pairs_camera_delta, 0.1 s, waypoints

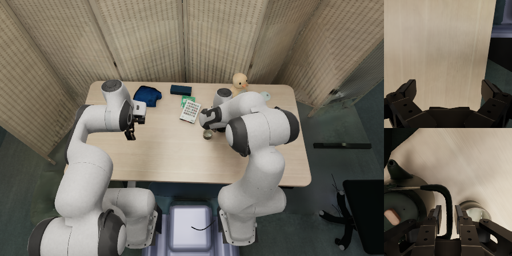R 141 2 1340, -3 51 86, -62 66 -42, 19. L -270 9 1065, 1 47 88, 3 88 -47, 85. Camera 1245, -1 -48 -88

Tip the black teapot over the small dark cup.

R: position x=+2 y=+6 z=+2 rotation rx=+0.0 ry=+0.1 rz=-0.6
